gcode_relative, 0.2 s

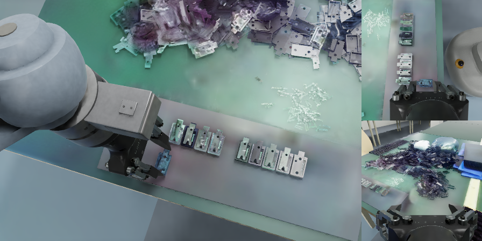R 300 -345 162, 79 19 -58, 23 -97 0, 103. L 442 62 22, -7 -30 -95, -97 25 0, 37. Camera 309 -17 697, 27 8 -96, 3 -100 -7

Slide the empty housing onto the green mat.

T2 G91 G1 X8.3 Y28.6 Z0.2 A0.0 B0.0 C0.0 S31.9
